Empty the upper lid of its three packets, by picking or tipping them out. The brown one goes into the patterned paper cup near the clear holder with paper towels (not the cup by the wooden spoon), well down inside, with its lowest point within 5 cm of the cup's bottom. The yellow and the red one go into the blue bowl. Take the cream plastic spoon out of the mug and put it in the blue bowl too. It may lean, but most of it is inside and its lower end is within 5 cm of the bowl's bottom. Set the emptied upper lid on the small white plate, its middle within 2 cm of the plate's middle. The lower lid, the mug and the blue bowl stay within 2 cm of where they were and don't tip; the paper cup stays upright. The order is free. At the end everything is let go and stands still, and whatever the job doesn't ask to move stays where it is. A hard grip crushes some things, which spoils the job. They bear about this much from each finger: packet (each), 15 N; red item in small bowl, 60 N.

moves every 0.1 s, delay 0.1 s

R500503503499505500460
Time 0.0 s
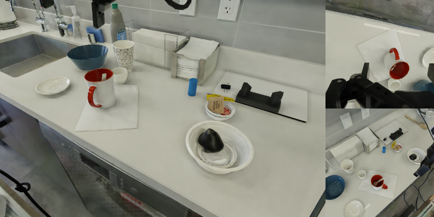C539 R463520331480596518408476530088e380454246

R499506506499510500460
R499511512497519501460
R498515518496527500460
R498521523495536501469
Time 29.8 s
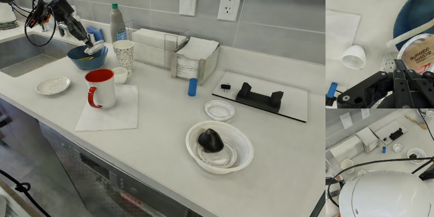C539 R428570433548588500479511597002e407453329

hold
R501498499
R500499499
R500499498
R500499498
R500499498
R500499498
R500499498
R500499498
R505494497502499504498
R511489496505499508498
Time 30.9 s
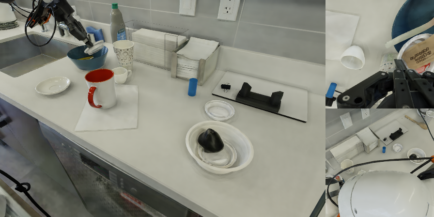C539 R428570434548588500479511597002e408453329

R522481493510498516498
R531474489514497524498
R548470483516495527498
R562467479517494528498
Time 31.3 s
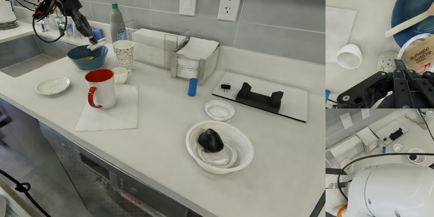C539 R434565434533594508476501597002e409450323

R573473476512493519498
R579480477507493511498
R573487482501493500498
R564492488496493493498
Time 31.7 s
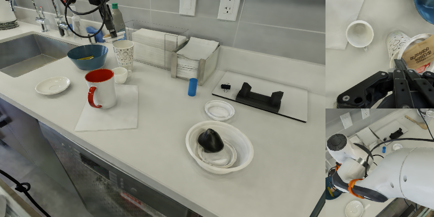C539 R457557426514598517470488595002e412446313

R547494495495494490498
R537495499493496489498
R523498503495498493498
R514500505498500496498
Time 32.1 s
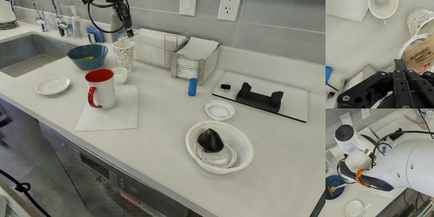C539 R471555422523597513462497593002e414446312

R508501506
R506501505
R506501505
R506501505500503500498
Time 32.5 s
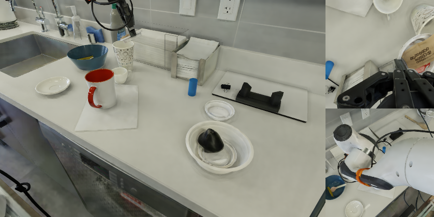C539 R473555422524596511461499592002e414447313

R505501504500503500498
R503501503
R501501502
hold
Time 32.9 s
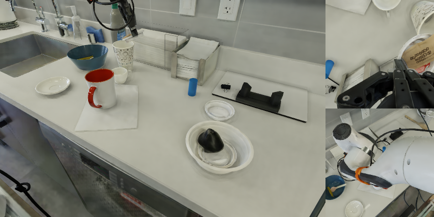C539 R474555423525596511463499593002e415447314

hold
hold
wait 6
R498498500498500496498
R497496501496500492498
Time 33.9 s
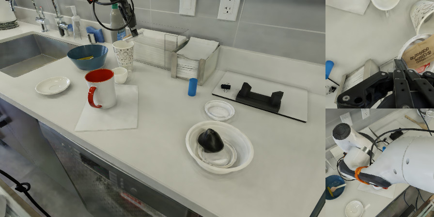C539 R474556424525596511463499593002e415448314

R493494504492500486498
R490492506490500481498
R489492509488500478498
R488494511487500477498
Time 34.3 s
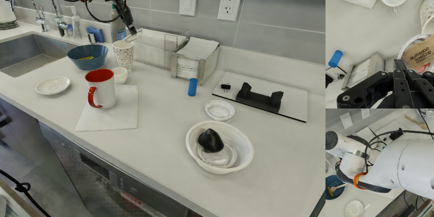C539 R473553423540592502464514592002e414448316

R489497513486500476498
R489500514486500476498
R488502516486500477498
R487503517486500478498
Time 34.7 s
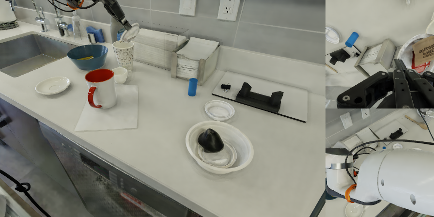C539 R469550424563577489471537588002e411450323

R486503517487500478498
R485504517487500479498
R485505517486500479498
R484506517486500479498
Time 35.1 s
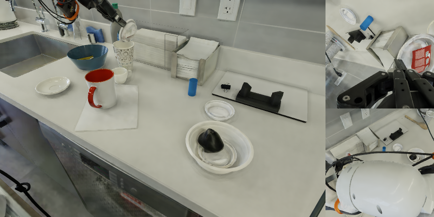C539 R465547427580557479482555582002e408456333

R484507517486501480498
R483508517486501480498
R486510515487501483498
R488511514489501486498
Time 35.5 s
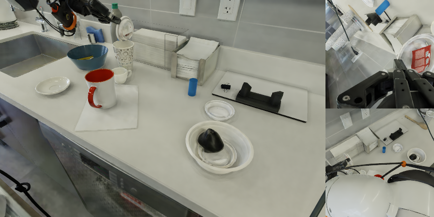C539 R460546431590533473497568574002e404465344

R494511510492501492498
R498510507495501497498
R501509504497500501498
R501507503497500502498
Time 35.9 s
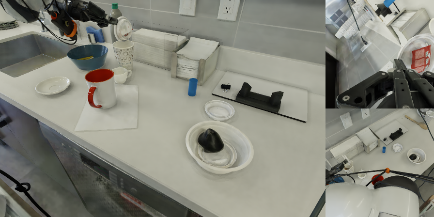C539 R457547433593521471506572570002e401472351

R501507502497500502498
R500508501497500502498
R499508501497500502498
R499507501497500502498
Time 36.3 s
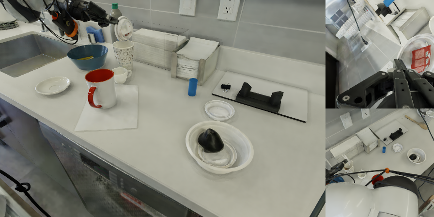C539 R458547433593521470506572570002e401472351

R499505501497500502498
R499503500
hold
hold
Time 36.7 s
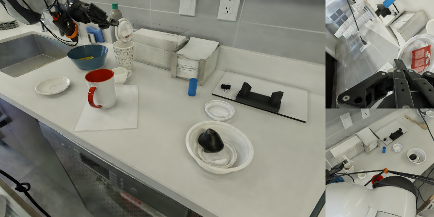C539 R458548434593521470505574567002e401473352

hold
hold
hold
hold
hold
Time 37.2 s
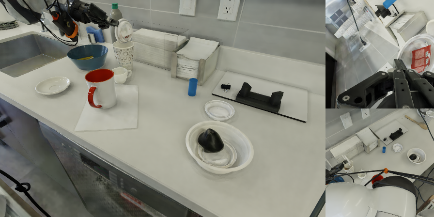C539 R458549434593522470505574567002e401473352

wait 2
R498495500503497504498
R495491500504494508498
R490488502506489516498
R486486500507484522498
R482487499505481529498
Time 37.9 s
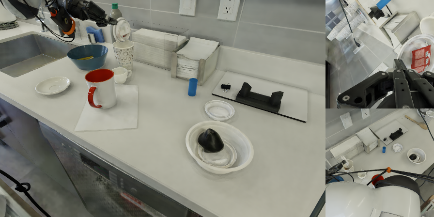C539 R455548436592531475495571570002e401470348

R479489496502479534498
R475494497496478536498
R471499499491477535498
R464508505481478526498
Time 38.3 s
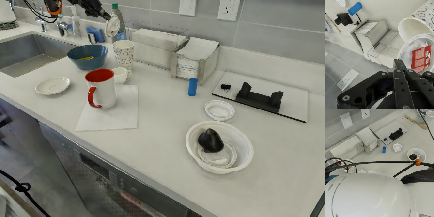C539 R449545440578561491459562567002e404458336

R457517512474478517498
R452527518469481501498
R450533523467484489498
R451534525470488477498
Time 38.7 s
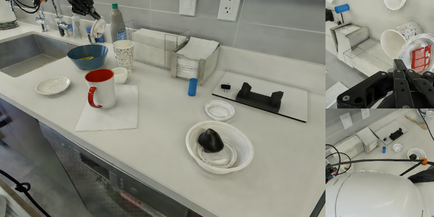C539 R437546441570571490437567540002e403458336

R454533528473489470498
R462526526480493467498
R469518524485496465498
R476509521490498466498
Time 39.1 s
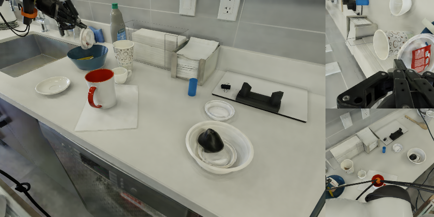C539 R421556446587546483455589512002e392475352

R479503518492500467498
R484499516495500472498
R487498514497501477498
R494497512499501485498
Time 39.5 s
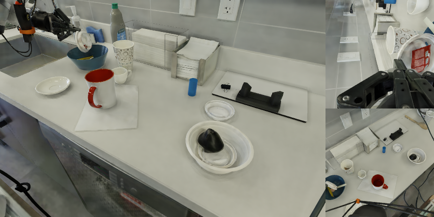C539 R414558448597517481483599501002e379493360

R499495510500501490498
R502494509501500494498
R503493507501500496498
R503493506501500497498
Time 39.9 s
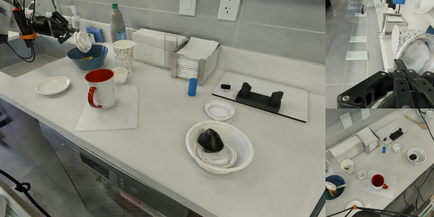C539 R412559450598509480491600500002e375502362

R502494505501499497498
R501497504501499497498
R501500503
hold
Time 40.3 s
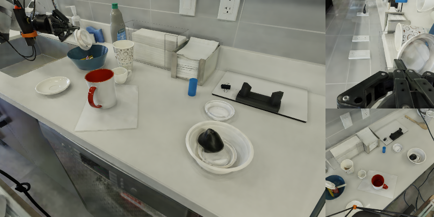C539 R413557451598507480493600501002e375502362

hold
hold
hold
hold
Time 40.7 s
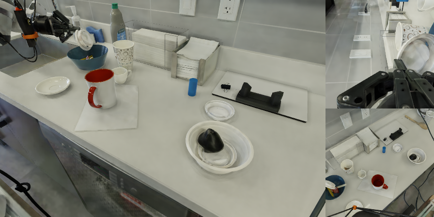C539 R413558451598506481494600501002e375503363

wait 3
R500495493501501506498
R500491487502503511498
R500488474504505523498
R501487462507506534498
R501490449512507545498
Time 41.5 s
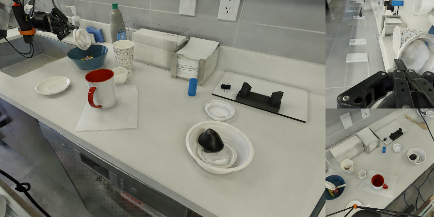C539 R412556449596516477485599503002e378497361

R501492439515508551498
R501498428518509552498
R500505419520510552498
R498518410521511550498
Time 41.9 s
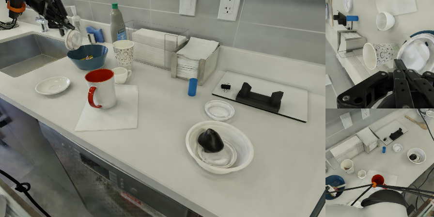C539 R411554440572564475439577519002e392471349

R495533400520511548498
R493552389518510546498
R490568381517510546498
R489578383516510542498
